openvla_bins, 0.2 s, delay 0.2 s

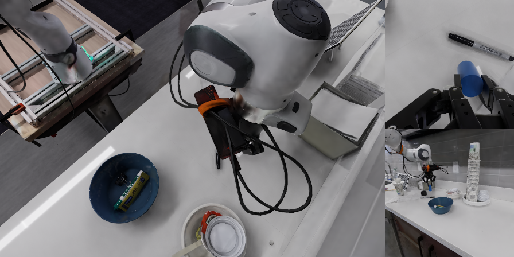R 114 31 531, -1 45 89, -31 -85 42, 30. Camera 605, 0 -45 -89

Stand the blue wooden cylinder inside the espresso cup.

134 97 103 128 128 128 0
